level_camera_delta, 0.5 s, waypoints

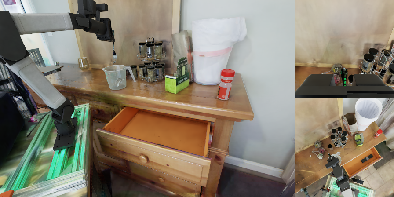R -199 76 854, 35 23 91, 93 2 -36, 7. Camera 340, -3 47 88, 100 7 0

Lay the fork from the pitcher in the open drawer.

R515517387479551550493
